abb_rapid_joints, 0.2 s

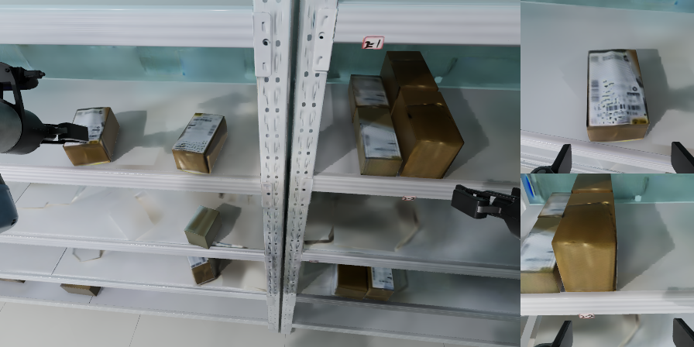R joints -73 -56 -140 -20 77 9, 448 -368 103, 82 1 -57, 2 -100 0, 87. L joints -51 -66 -123 -42 74 20, 486 423 118, 64 16 -75, 22 -98 -2, 88. Camera 76 -43 530, 66 10 -75, 13 -99 -3
T_ROB_R: MoveAbsJ [-73.4,-55.9,-139.9,-20.5,77.2,8.6], vmax, fine, tool0;
T_ROB_R: g_MoveTo 87.1;
T_ROB_L: MoveAbsJ [-51.5,-66.4,-123.1,-41.6,74.2,20.3], vmax, fine, tool0;
T_ROB_L: g_MoveTo 87.5;

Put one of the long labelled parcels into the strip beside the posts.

T_ROB_R: g_MoveTo 87.6;
T_ROB_L: MoveAbsJ [-53.6,-69.8,-126.2,-31.1,75.5,14.5], vmax, fine, tool0;
T_ROB_L: g_MoveTo 87.6;
